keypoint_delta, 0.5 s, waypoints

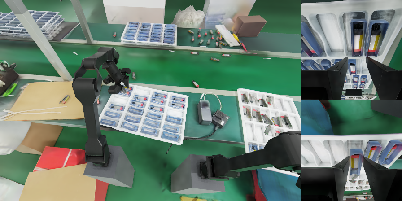R 581 641 122, 7 93 36, -97 -2 25, 22. L -143 643 523, 35 93 -13, 30 2 95, 36. Camera 700, 0 82 57, 100 0 0

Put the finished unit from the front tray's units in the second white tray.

R499522500491501502512501498 L499518498501501506500501497
